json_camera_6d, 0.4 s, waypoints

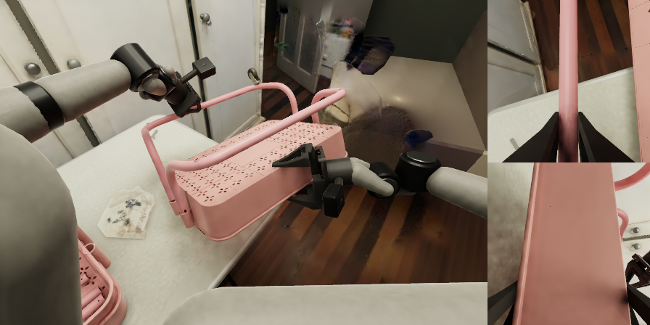R 78 37 501, -96 15 25, -24 -88 -41, 74. L -132 -153 663, 31 14 94, 57 76 -30, 16. Base. Camera 530, -2 -71 -71
{"right": {"position": [0.078, 0.037, 0.501], "rotation": [-0.157, 0.455, -0.877, -0.241, -0.879, -0.412], "gripper": 0.074}, "left": {"position": [-0.132, -0.153, 0.663], "rotation": [0.763, -0.628, -0.151, 0.570, 0.765, -0.301], "gripper": 0.016}, "base": [0.000, 0.000, 0.000]}

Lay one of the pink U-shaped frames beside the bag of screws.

{"right": {"position": [0.078, 0.037, 0.500], "rotation": [-0.157, 0.455, -0.877, -0.241, -0.879, -0.412], "gripper": 0.033}, "left": {"position": [-0.152, -0.217, 0.630], "rotation": [0.757, -0.635, -0.158, 0.580, 0.763, -0.286], "gripper": 0.000}, "base": [0.000, 0.000, 0.000]}
